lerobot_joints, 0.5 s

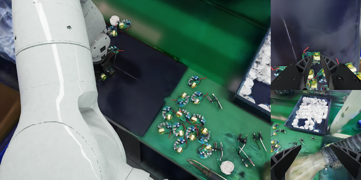R joints -21 12 0 -131 96 37 -20, 357 -316 229, 53 14 -83, 25 -97 -1, 89. L joints -18 -46 99 -88 -37 -10 -11, 281 462 20, 0 -1 -100, -99 16 0, 30. Camera 39 141 805, 31 20 -93, 55 -83 0
{"right_j1.pos": -21.2, "right_j2.pos": 11.9, "right_j3.pos": -0.2, "right_j4.pos": -130.7, "right_j5.pos": 95.9, "right_j6.pos": 36.6, "right_j7.pos": -19.6, "right_grip.pos": 99, "left_j1.pos": -18.0, "left_j2.pos": -46.4, "left_j3.pos": 98.8, "left_j4.pos": -88.0, "left_j5.pos": -37.0, "left_j6.pos": -10.1, "left_j7.pos": -11.3, "left_grip.pos": 34}

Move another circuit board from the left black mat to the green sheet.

{"right_j1.pos": -21.2, "right_j2.pos": 11.9, "right_j3.pos": -0.2, "right_j4.pos": -130.7, "right_j5.pos": 95.9, "right_j6.pos": 36.6, "right_j7.pos": -19.6, "right_grip.pos": 99, "left_j1.pos": -18.0, "left_j2.pos": -46.4, "left_j3.pos": 98.8, "left_j4.pos": -88.0, "left_j5.pos": -37.1, "left_j6.pos": -10.1, "left_j7.pos": -11.2, "left_grip.pos": 0}
